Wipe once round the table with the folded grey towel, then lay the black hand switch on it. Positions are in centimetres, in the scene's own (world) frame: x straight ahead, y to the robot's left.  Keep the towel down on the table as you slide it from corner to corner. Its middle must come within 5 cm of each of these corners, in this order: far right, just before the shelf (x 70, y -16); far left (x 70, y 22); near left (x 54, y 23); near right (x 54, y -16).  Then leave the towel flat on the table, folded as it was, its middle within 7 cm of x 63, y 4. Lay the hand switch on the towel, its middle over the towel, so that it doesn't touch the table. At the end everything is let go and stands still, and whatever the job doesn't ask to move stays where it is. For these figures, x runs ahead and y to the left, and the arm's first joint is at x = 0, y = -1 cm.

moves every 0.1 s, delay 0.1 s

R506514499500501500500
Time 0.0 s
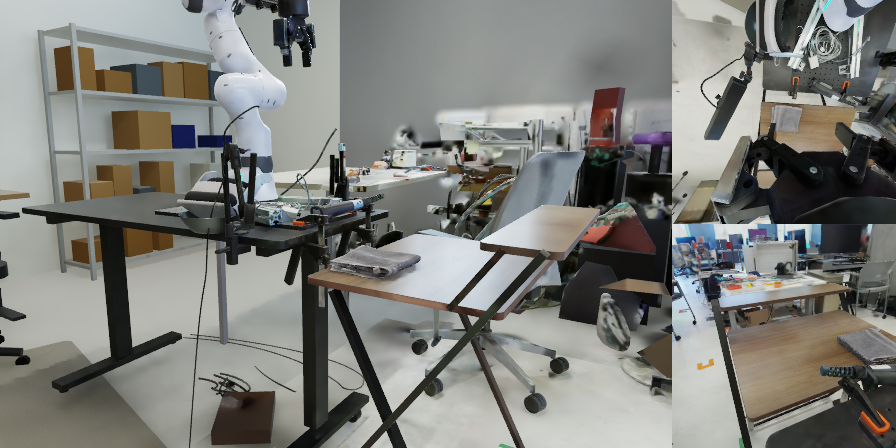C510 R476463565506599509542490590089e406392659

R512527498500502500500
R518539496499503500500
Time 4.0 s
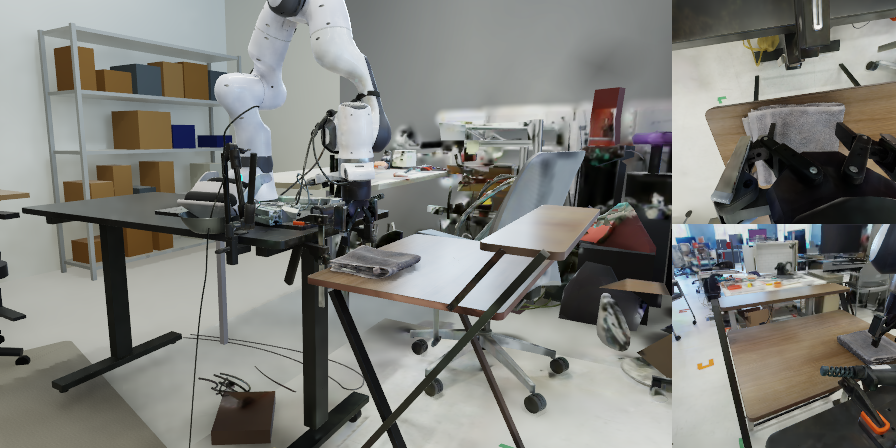C510 R513572560503600505562494578089e478412609

R504504494
R504502494
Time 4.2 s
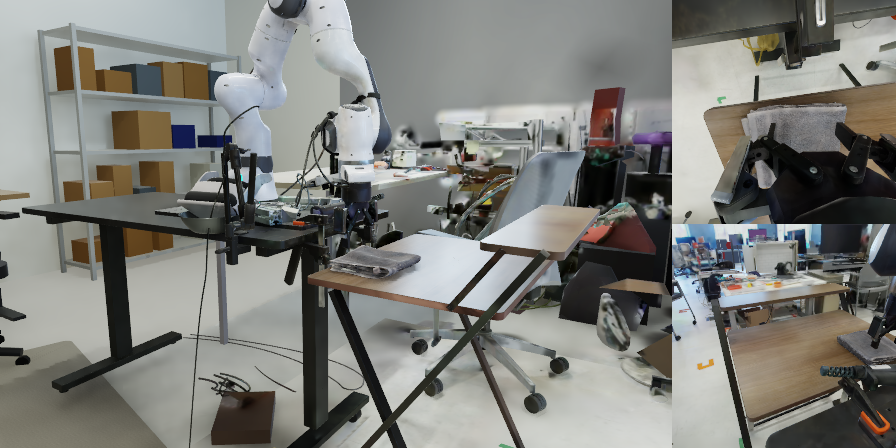C510 R513573560503600505562494578089e478412609

R504500495
R504500495
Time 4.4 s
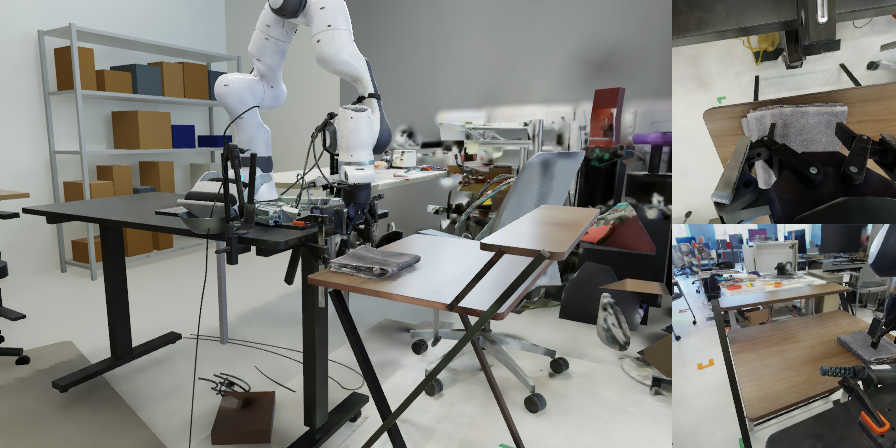C510 R513573560503600505562494579089e479413609

R503500496
R501501497
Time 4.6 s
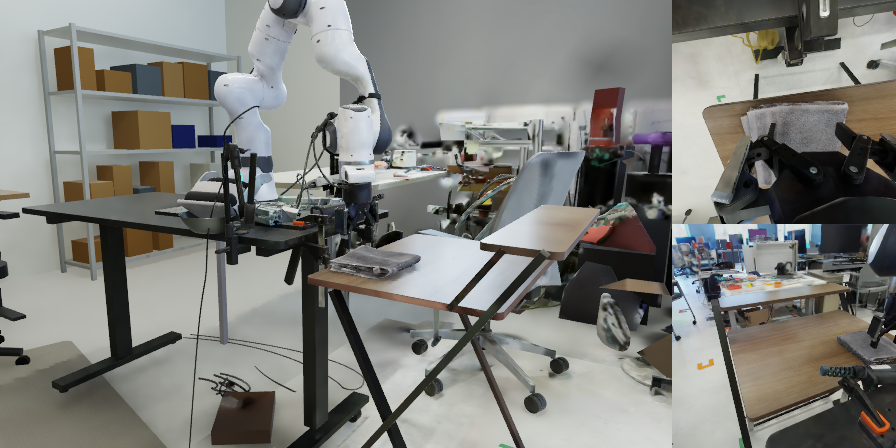C510 R514573559504600505561494579089e479413608

hold
hold
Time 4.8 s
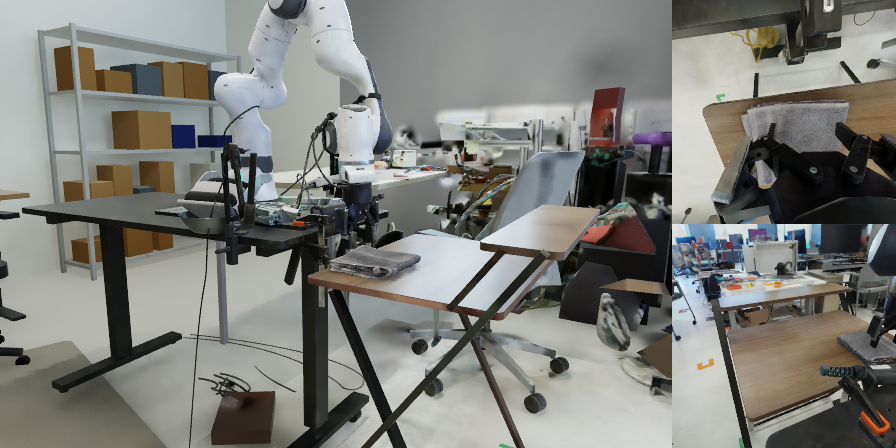C510 R514573558504600505561494579089e479413608

hold
hold
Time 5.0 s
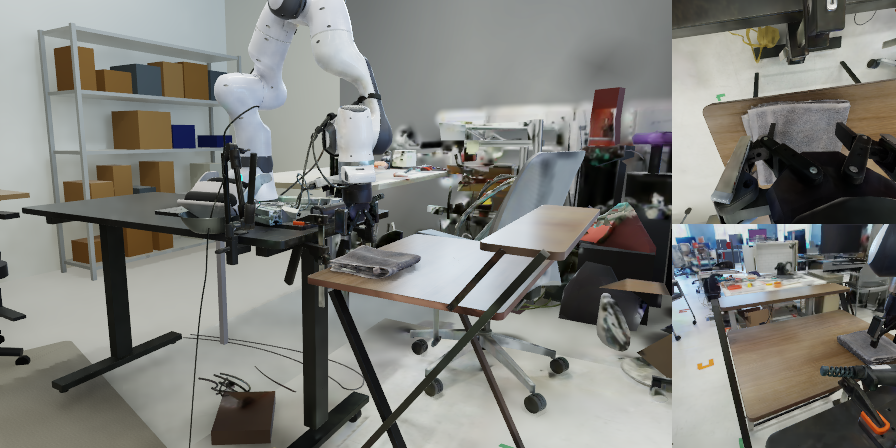C510 R514573558504600504561494579089e479413608

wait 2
R499506498
R499514497
R499528497
R499540497
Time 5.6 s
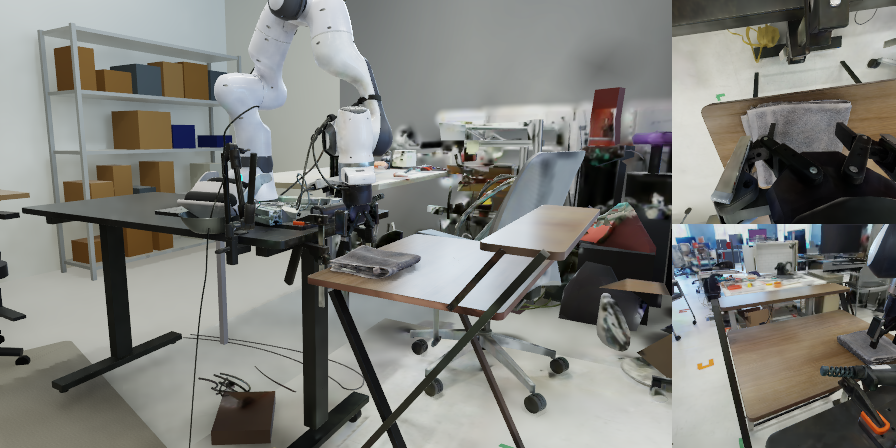C510 R514575558504600504561494579089e479415607

R508536485
R517527473
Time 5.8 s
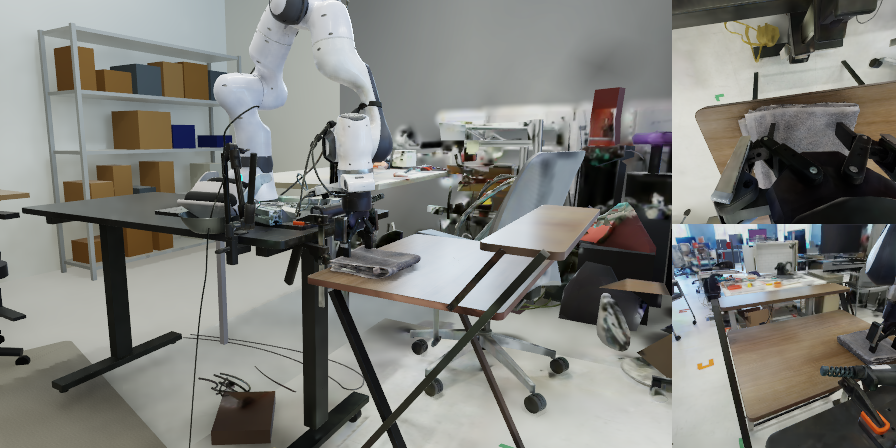C510 R513580558504600504561494579089e480418604

R525515462
R527512458
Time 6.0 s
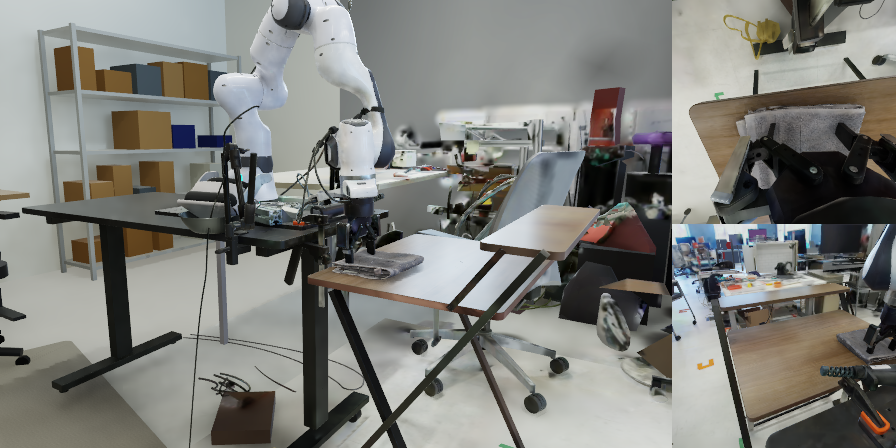C510 R516582554505600503561494579089e482421602

R526512457502499502500
R525512457502499503500
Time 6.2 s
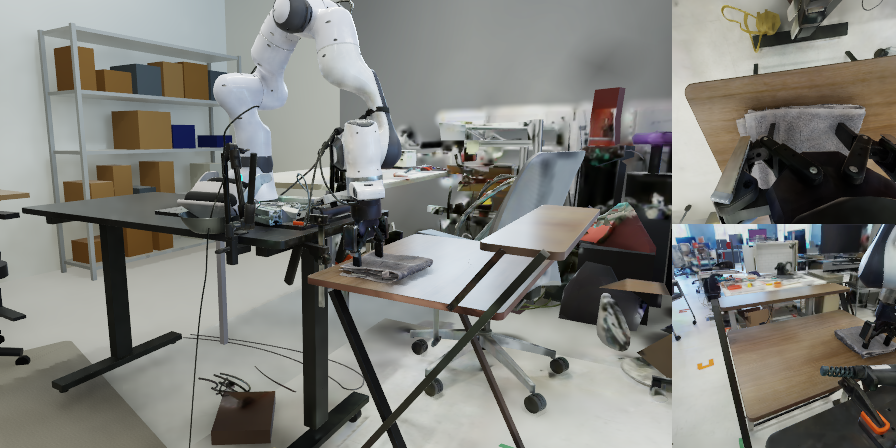C510 R521582548507600503561493579089e483424601

R525512458502499504500
R525512458502500504500
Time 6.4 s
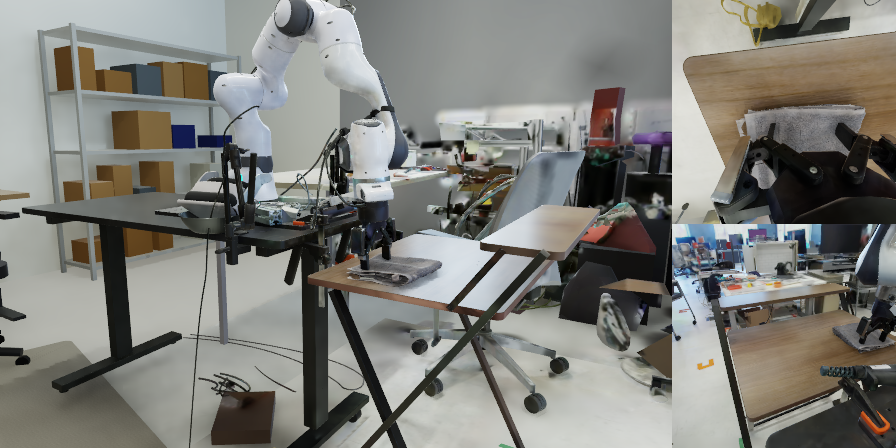C510 R525582542507600504560493579089e484427599

R525512458501500504500
R529513461501500504500
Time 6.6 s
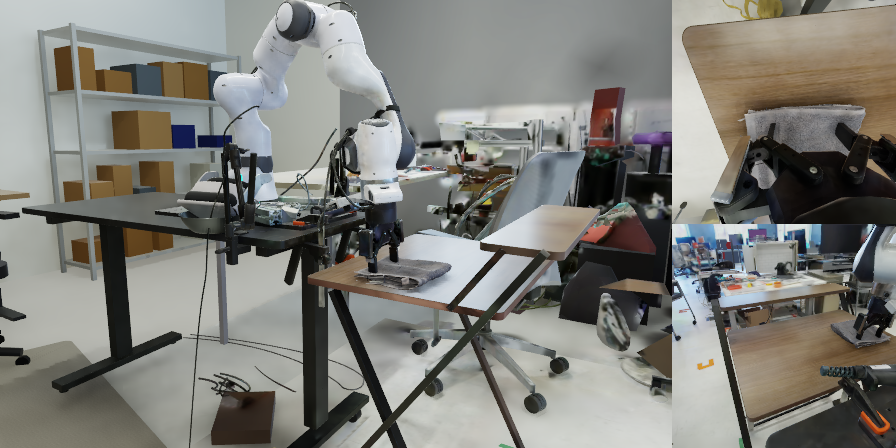C510 R529582536508600504560492580089e485430598

R532514464501501505500
R533513467501501505500
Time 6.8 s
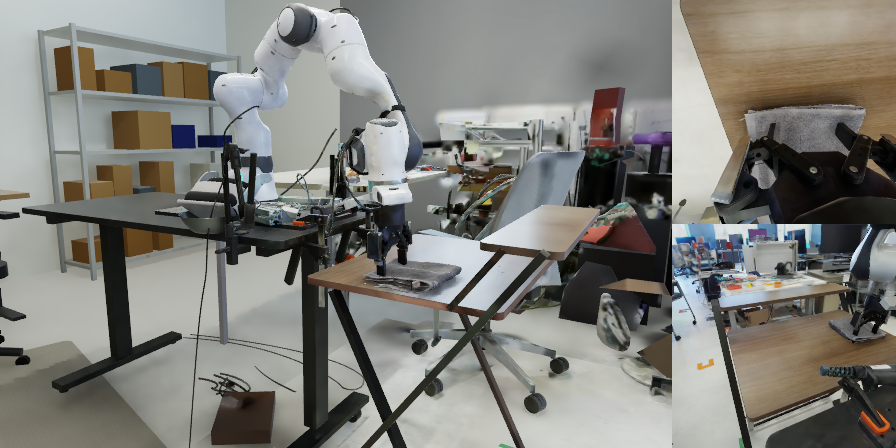C510 R534582530508600504560492580089e486434596

R533514489501501505500
R532514510501501505500
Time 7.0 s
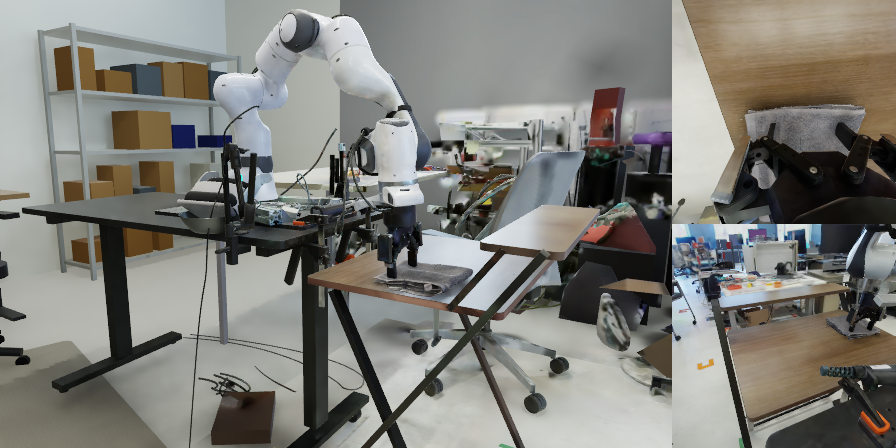C510 R539582525508600504560491580089e488438595

R531514528501501505500
R524513531501500506500
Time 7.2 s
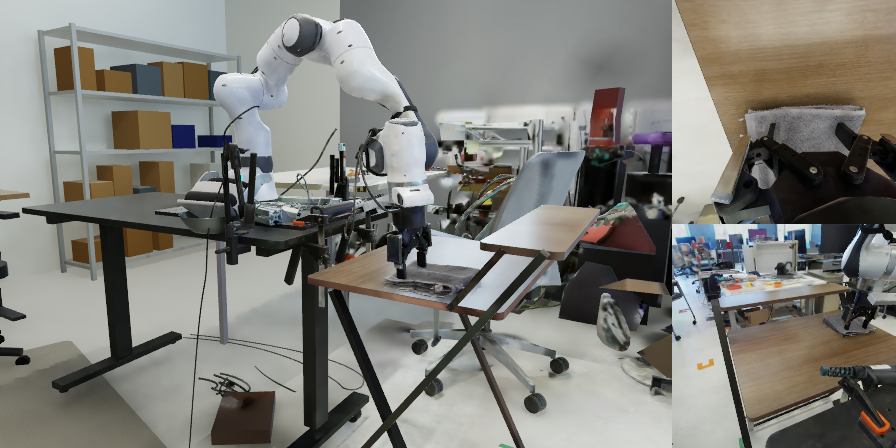C510 R545582525509600504560491580089e489440596

R521512537501500506500
R519512540501501506500
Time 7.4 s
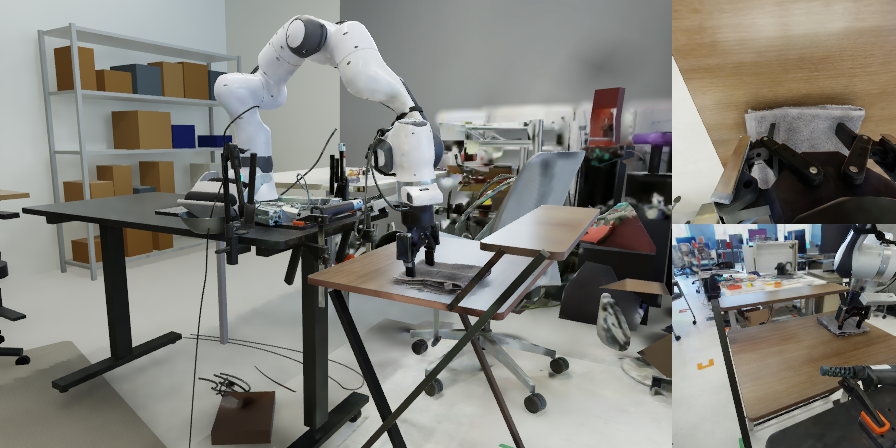C510 R550582529509600504559491580089e492440598

R518512544501501506500
R512512539501502506500
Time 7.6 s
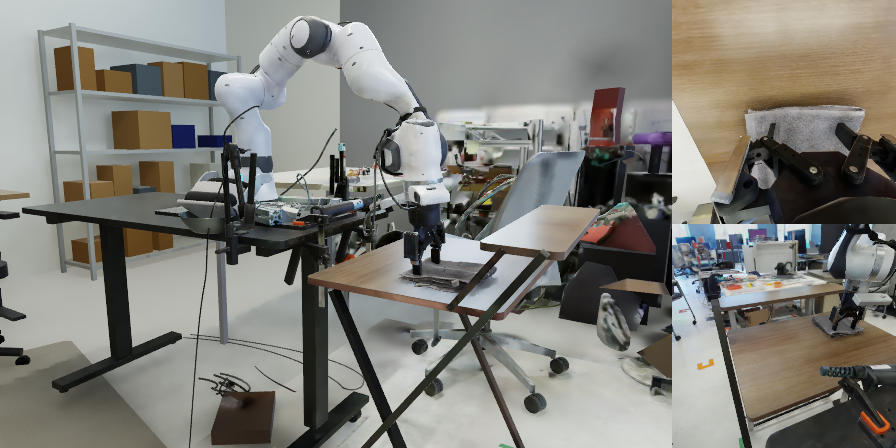C510 R554582534509600504559491580089e493440600

R511511541500502506500
R511511544500502505500
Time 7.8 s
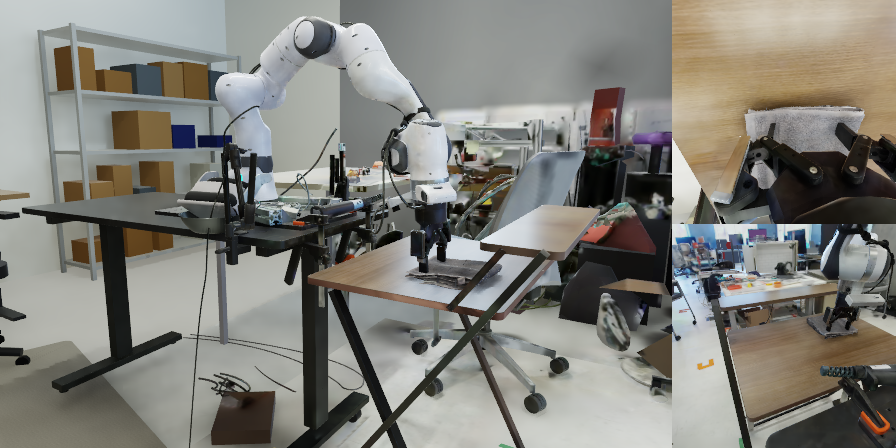C510 R558582539508600505559491580089e495440603

R513510548500501505500
R509509544500501505500
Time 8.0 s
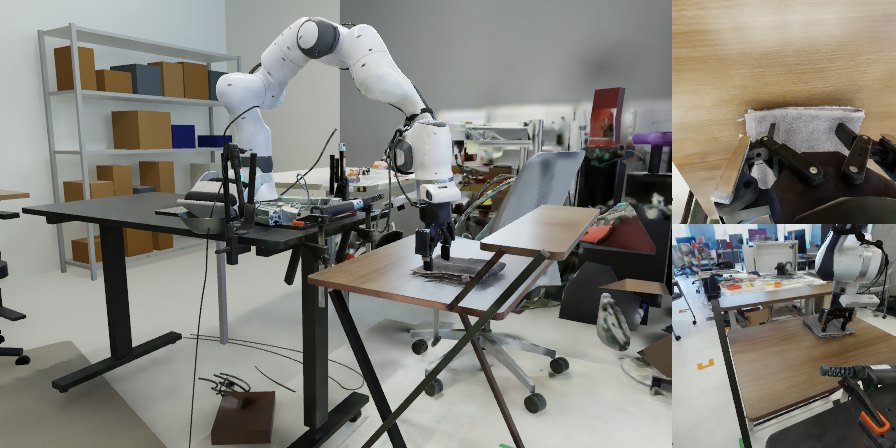C510 R562582543508600504559492580089e497440605

R509508546501502505500
R510508547501502505500
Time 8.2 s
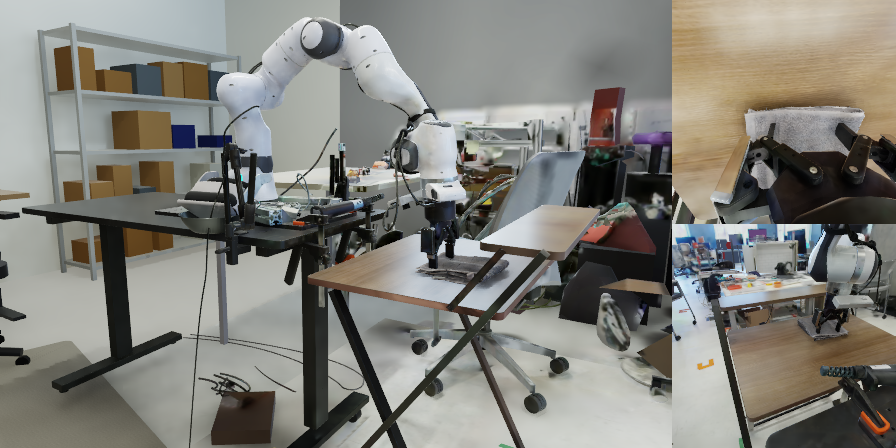C510 R566582548508600504559492580089e499440608

R512507550501502505500
R508506544500502505500
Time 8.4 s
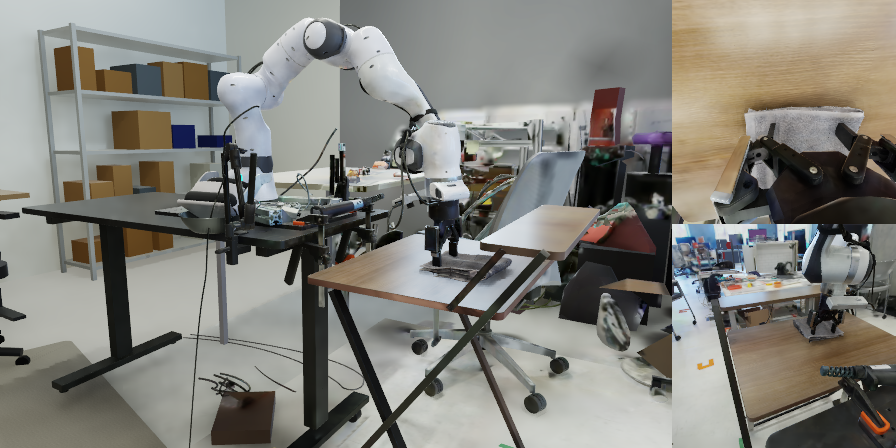C510 R569582553508600505559492580089e500440610

R509506545500502505500
R510506546500502505500
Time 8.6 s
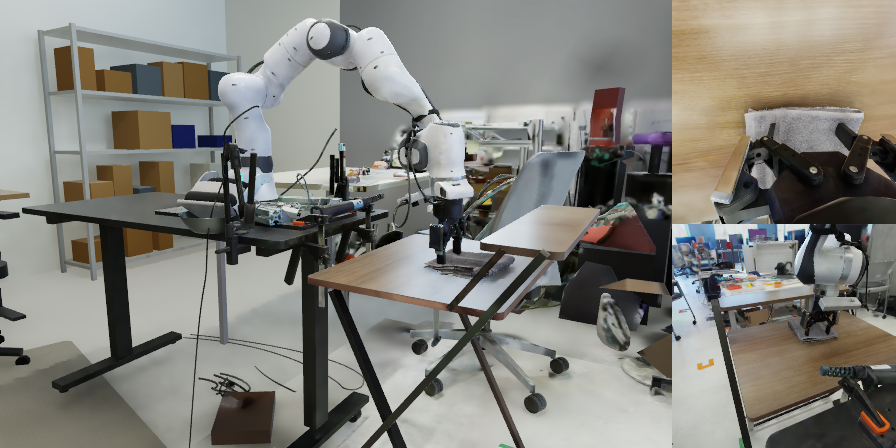C510 R572582558508600505559491580089e501440612

R512505548500502504500
R508505541500501504500
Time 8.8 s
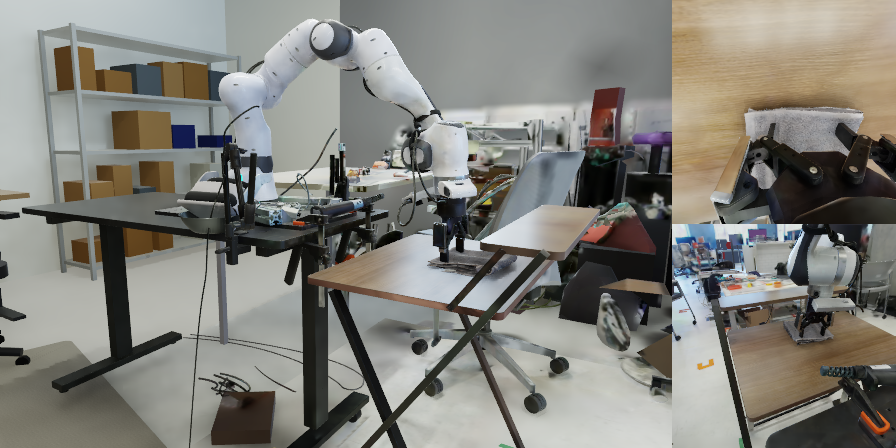C510 R576582564507600505559491580089e503440615

R510505541499501504500
R511505541499502504500
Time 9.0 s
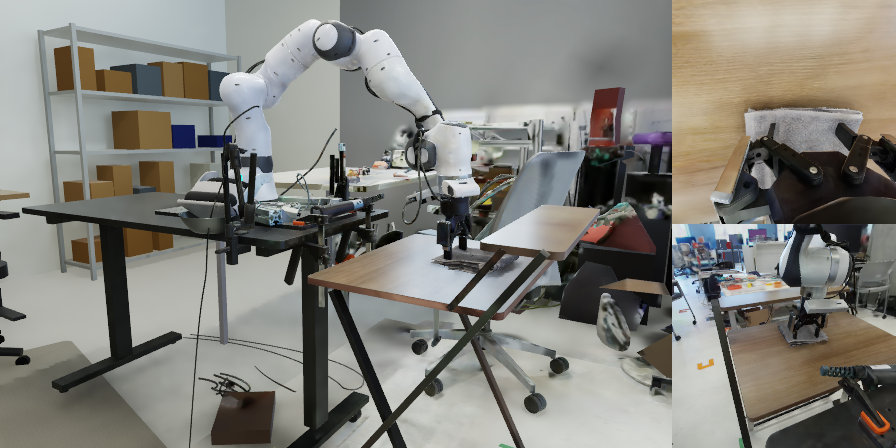C510 R579582569507600506559491580089e504440618

R514505543499502504500
R511505536499502504500
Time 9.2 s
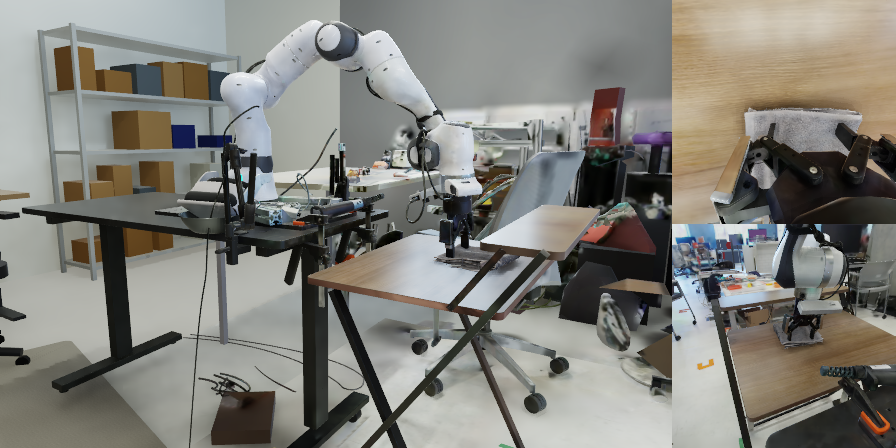C510 R582582576507600506559491580089e505439621

R513506535498502504500
R516507535498502504500
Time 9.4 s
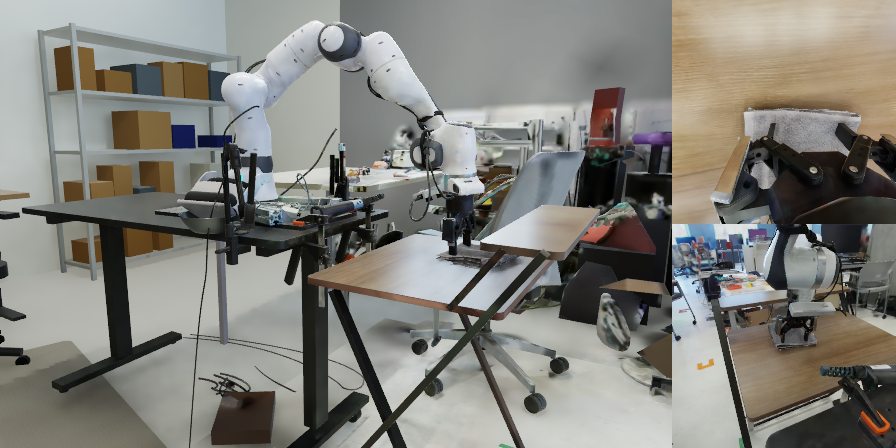C510 R585582582507600506559491580089e506440624

R520507537498501504500
R517508531498501504500
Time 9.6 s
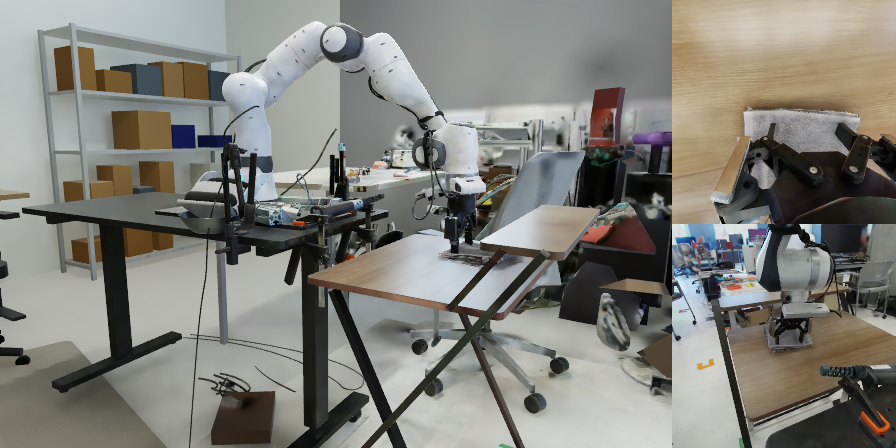C510 R587582586507600506560491580089e507440625

R514508534498501504500
R511509537499502504500
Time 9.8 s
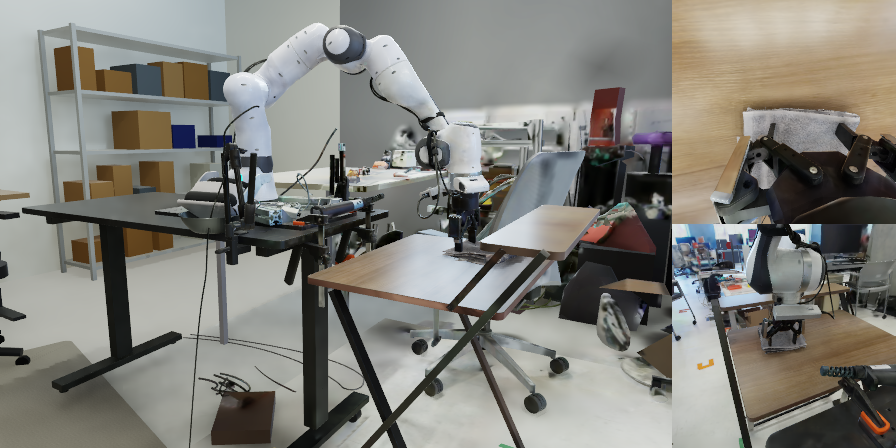C510 R592582593507600506559491580089e508441629

R510509542499502504500
R506509536499502504500
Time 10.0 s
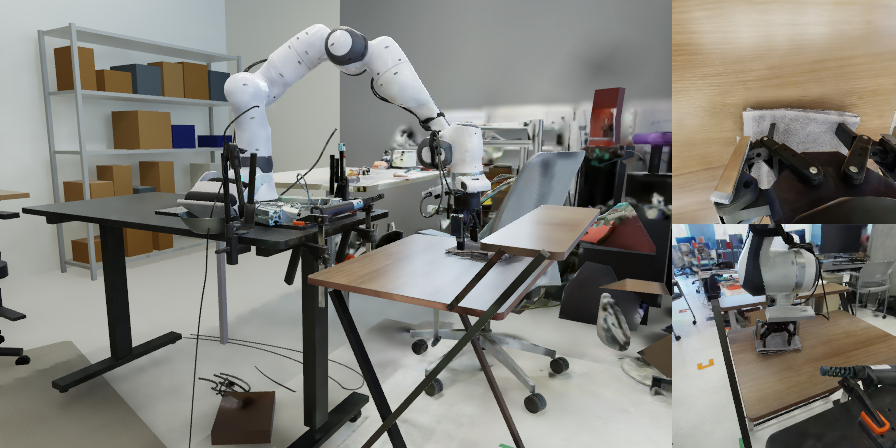C510 R594582598507600506559491580089e509441631

R492509536499501504500
R478510536498501504500
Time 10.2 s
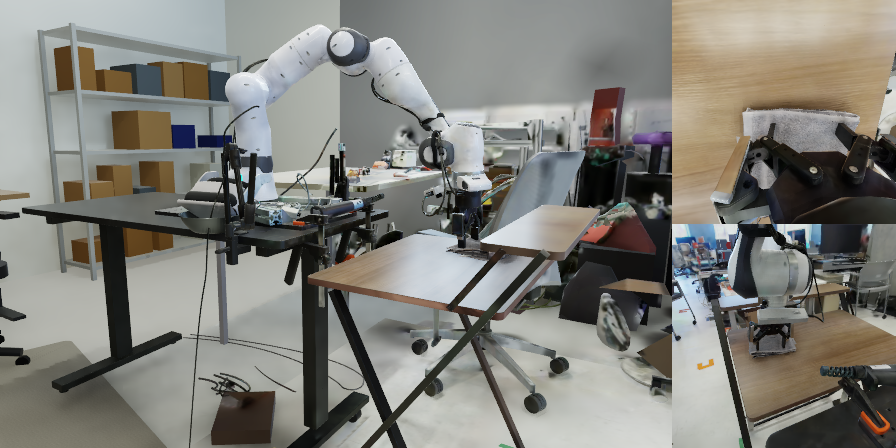C510 R596582603507600506559491580089e509441634

R466509537498502504500
R463508535499502505500
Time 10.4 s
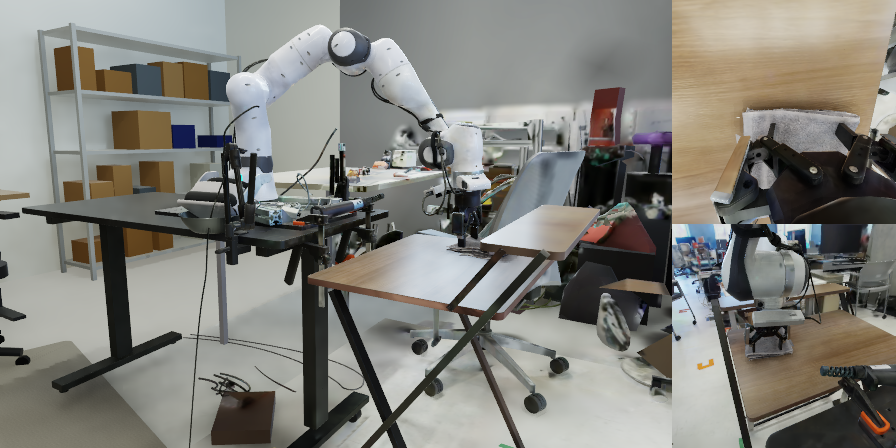C510 R596582607508600505559491580089e510440636

R453507539500502505500
R446506539500502505500
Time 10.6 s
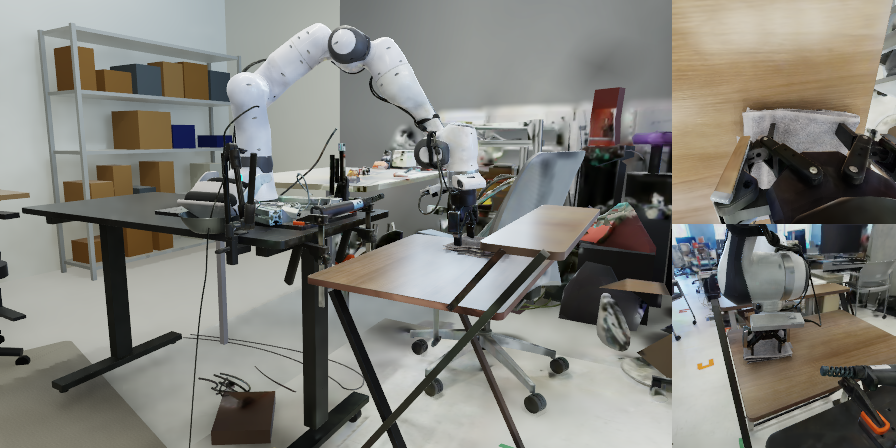C510 R594582611508600505559491581089e509438638

R440505540500503505500
R444505535500503506500
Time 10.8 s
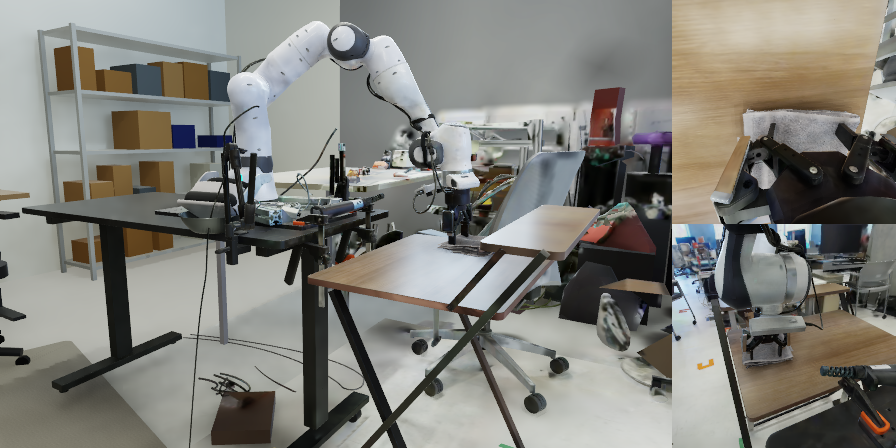C510 R590582615508600505558491581089e508435639

R439504527500503506500
R435504519500502505500
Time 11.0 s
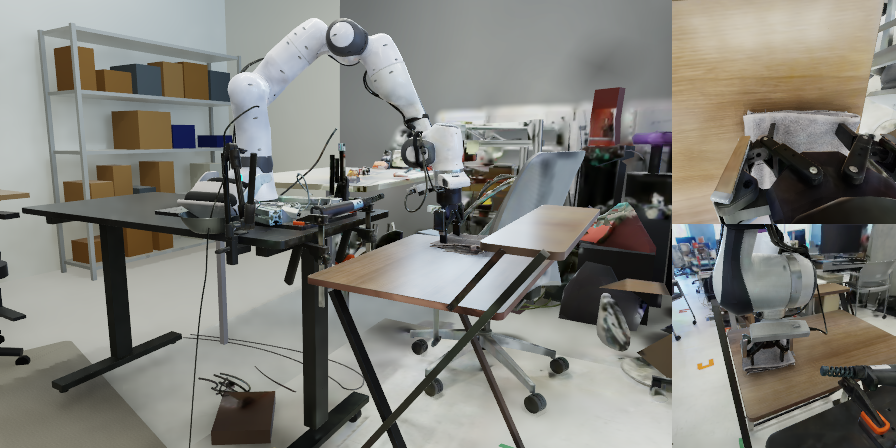C510 R585582619508600505559492581089e507432641

R431504513500502505500
R432503498501501505500
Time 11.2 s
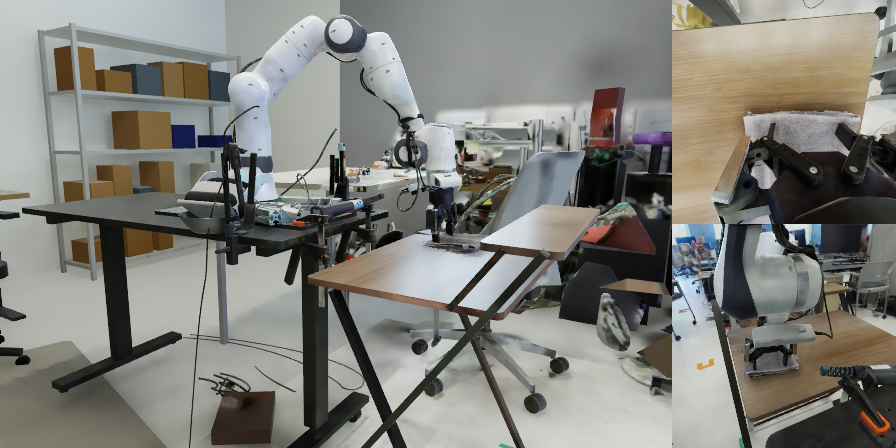C510 R580582622508600504560492580089e505430642

R435503484501500505500
R439502471501500504500
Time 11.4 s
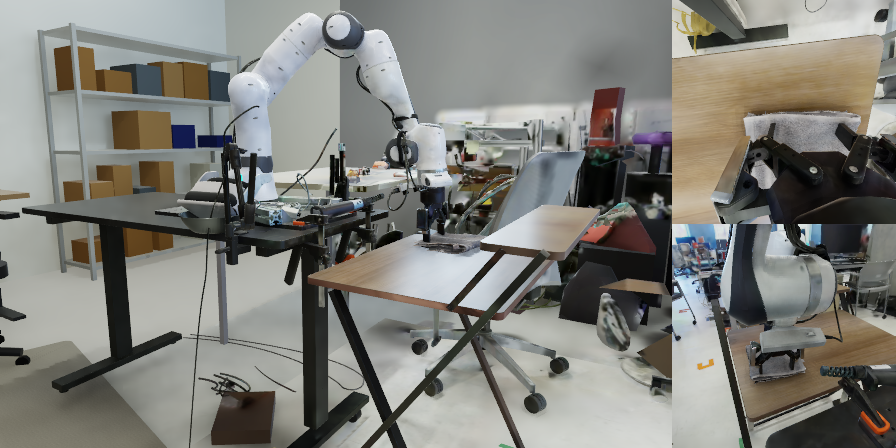C510 R573582621507600504560492579089e504427641

R449502473501500504500
R453502471501500503500
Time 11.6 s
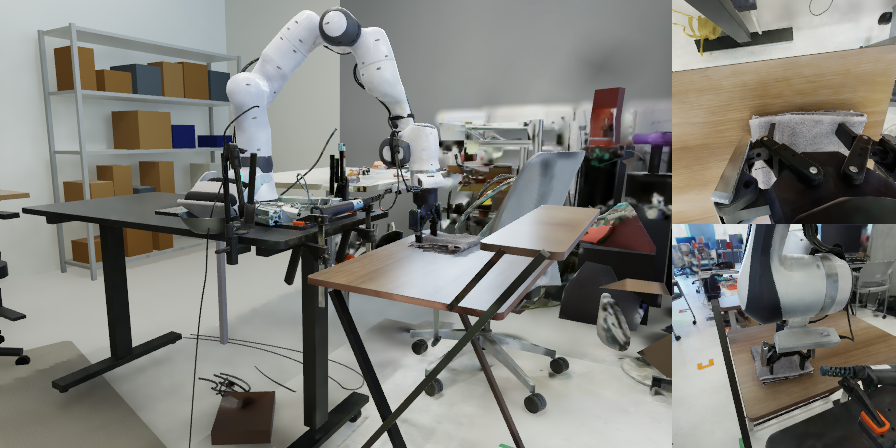C510 R567582617507600504561493579089e502425638

R456501471501499503500
R456501468
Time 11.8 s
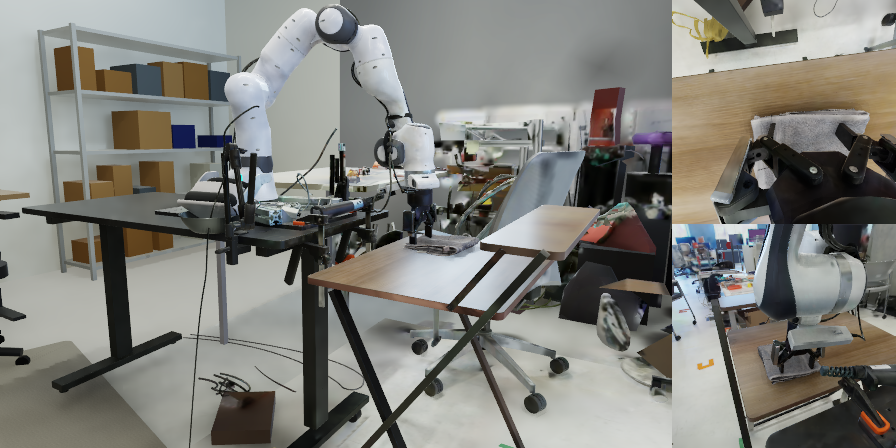C510 R562582612506600504561493579089e501424634

R461500474
R461500472
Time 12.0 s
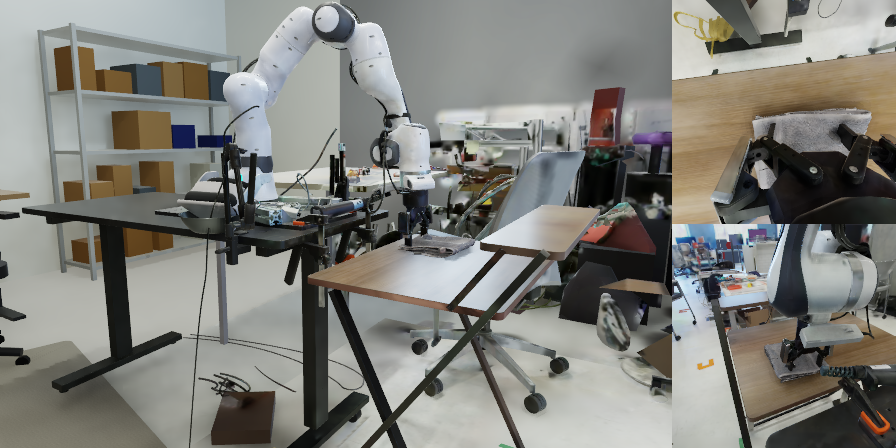C510 R558582606506600505561493579089e499423630

R461500471
R459500468
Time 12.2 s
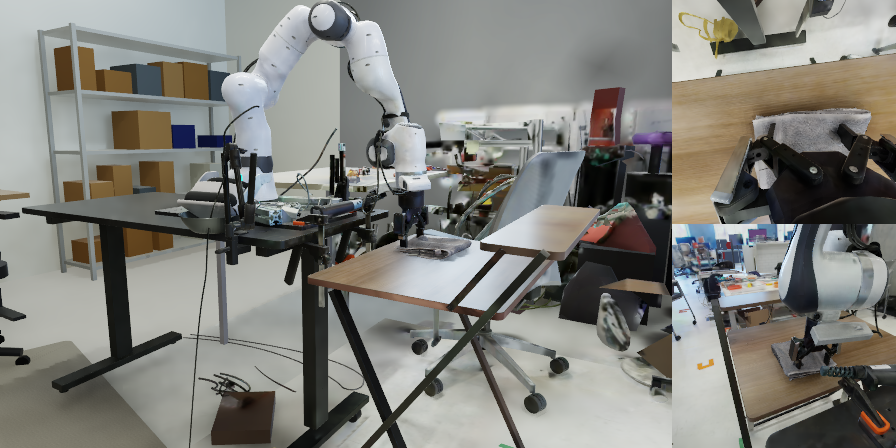C510 R554582602505600505561493579089e498422627

R464500474
R463500473
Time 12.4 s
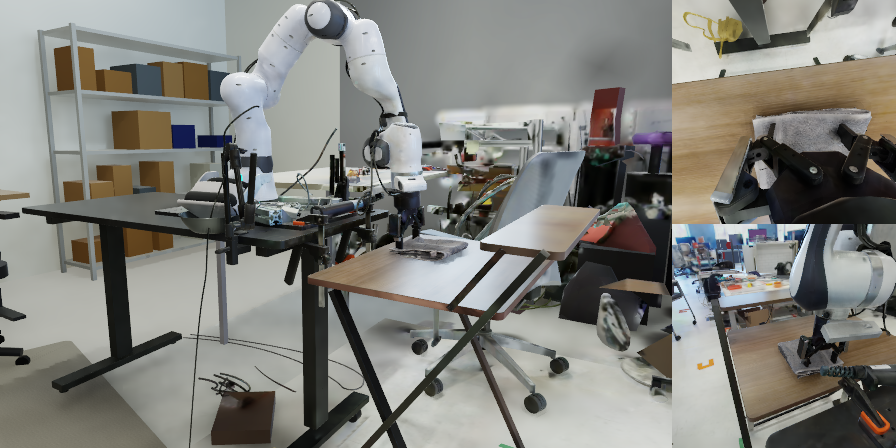C510 R550582596505600505561493579089e496422624

R463501472
R461500469
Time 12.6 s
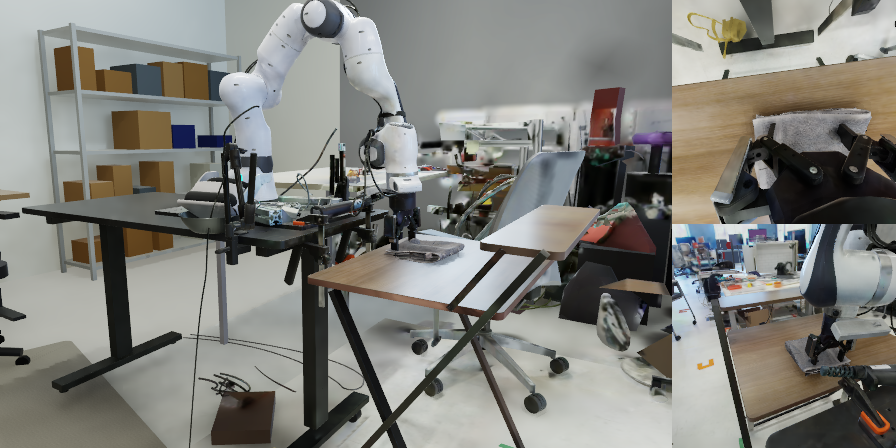C510 R547582592505600505561493579089e495421621

R465500474
R464500472
